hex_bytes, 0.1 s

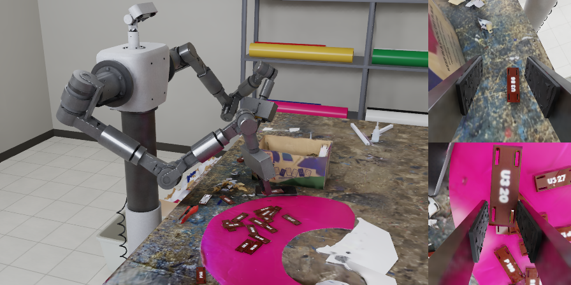R 194 779 1618, 29 95 12, 37 1 -93, 28. L 159 730 2111, -38 81 -43, -75 0 66, 43. Camera 868, 0 34 94, 100 0 0

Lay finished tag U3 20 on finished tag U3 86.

7BA6CD78A83A7F8735D2793676384B7F6803813889
